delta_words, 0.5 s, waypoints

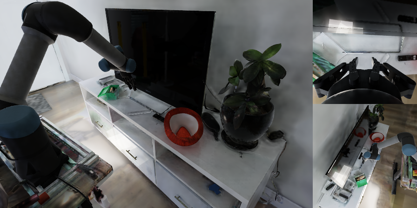R -201 549 1120, 23 97 5, 68 -13 -72, 46. Camera 882, -3 53 85, 100 5 0

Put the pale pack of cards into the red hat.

R left 136 down 11 away 82 tipnear 7 ccw 36 tipleft 9 close 1
